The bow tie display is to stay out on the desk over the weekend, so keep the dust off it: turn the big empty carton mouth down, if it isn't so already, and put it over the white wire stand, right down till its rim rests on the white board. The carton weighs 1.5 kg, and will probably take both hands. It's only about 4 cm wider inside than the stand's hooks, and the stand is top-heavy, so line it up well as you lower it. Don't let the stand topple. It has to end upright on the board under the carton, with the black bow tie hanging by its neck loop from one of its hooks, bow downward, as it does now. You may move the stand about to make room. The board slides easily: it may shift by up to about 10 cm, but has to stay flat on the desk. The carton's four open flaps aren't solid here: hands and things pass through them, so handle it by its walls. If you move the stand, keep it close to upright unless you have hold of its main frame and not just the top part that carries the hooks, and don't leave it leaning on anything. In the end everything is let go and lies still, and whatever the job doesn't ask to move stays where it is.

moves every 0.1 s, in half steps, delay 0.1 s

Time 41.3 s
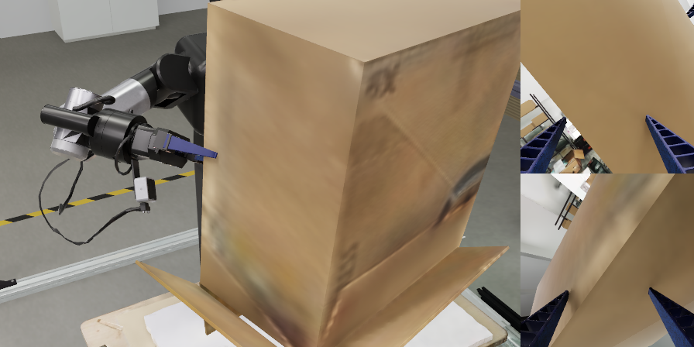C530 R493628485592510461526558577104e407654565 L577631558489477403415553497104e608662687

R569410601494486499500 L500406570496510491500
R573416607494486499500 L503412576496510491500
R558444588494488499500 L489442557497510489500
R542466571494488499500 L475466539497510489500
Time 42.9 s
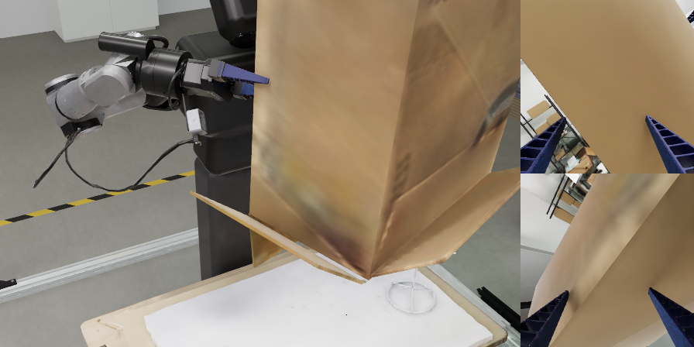C530 R513609510593508465524558578104e403643567 L594608587492475403416554493104e593640720

R533480562494488499500 L464492522500510491500
R531482559496488498500 L461492518500510491500
R531484557496488498500 L461496518498510490500
R535484559494488499500 L462498521498510490500
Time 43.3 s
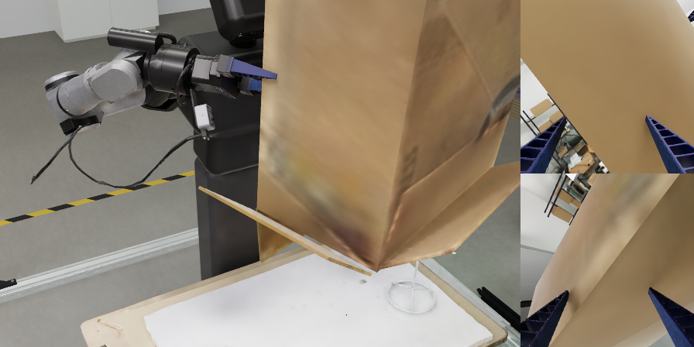C530 R516608514594508466523558578104e403641568 L596607592493475403417554492104e589639724

R536486561494488499500 L462500521500510491500
R536486561496488498500 L462500521500510491500
R534486560496488498500 L460500520499510493500
R534484560494486499500 L460500520499510493500
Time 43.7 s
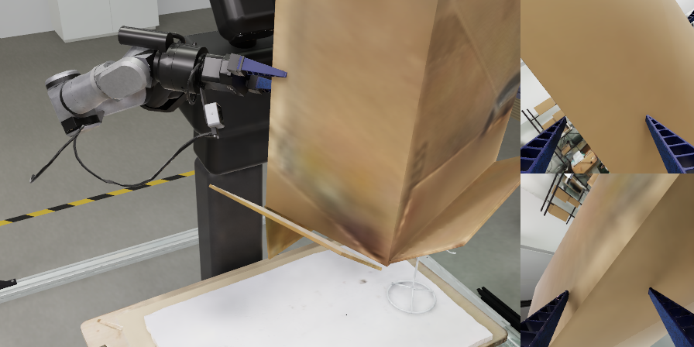C530 R520609518594509468521558579104e403641567 L599608597495475403417554490104e584640729

R534484560494488499500 L460502520500510491500
R530484556495488497500 L460500513500510491500
R530484556495488497500e512504490 L458502512500510491500
R535484559495486497500 L460504516500510491500
